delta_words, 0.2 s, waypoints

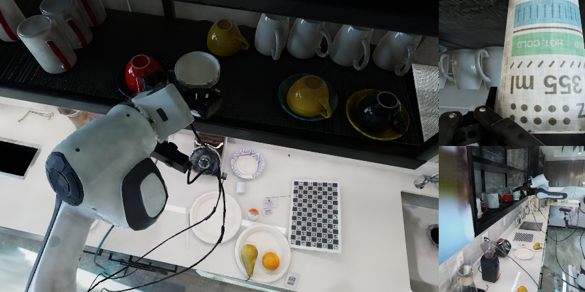R -41 448 400, 44 39 81, -88 0 48, 83. Camera 1199, -1 88 47, 100 1 0

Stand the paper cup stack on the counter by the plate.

R left 1 up 19 away 1 tipaway 0
